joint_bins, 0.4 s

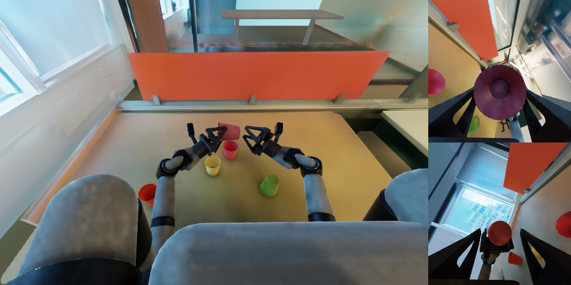R joints 16 7 11 -112 70 58 -29, 535 -73 251, 61 77 17, 36 -7 -93, 75. L joints 18 4 3 -114 65 52 -28, 533 21 252, 60 -78 19, -38 -7 92, 74. Torso joints 698. Base. Camera 64 61 683, 70 -1 -72, -1 -100 0

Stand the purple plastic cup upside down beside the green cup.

132 117 128 131 136 128 134 216 132 117 132 130 142 135 140 194 128 128 128 128
